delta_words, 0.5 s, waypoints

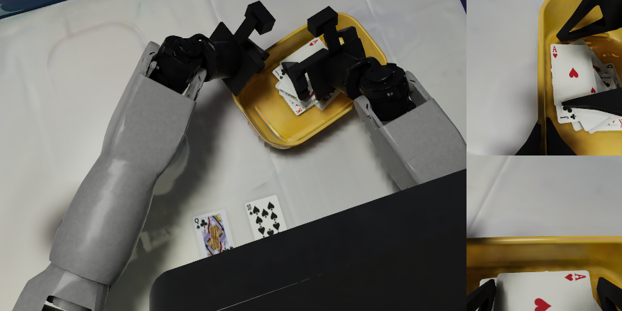R 130 951 400, -45 67 59, 82 6 57, 89. L 49 930 386, 64 69 34, 56 -12 -82, 4. Camera 990, 0 97 22, 100 0 0

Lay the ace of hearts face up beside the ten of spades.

R left 4 down 4 near 5 tipaway 1 ccw 1 tipright 2 open 1 L right 0 tipaway 0 close 4
